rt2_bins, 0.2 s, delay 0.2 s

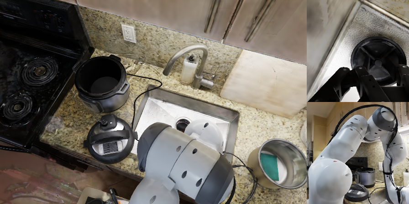R 376 -236 30, -18 -19 -97, -42 90 -10, 27. Camera 142 -7 1114, 44 11 -89, 26 -97 0

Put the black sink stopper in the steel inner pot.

0 133 132 152 128 128 128 254
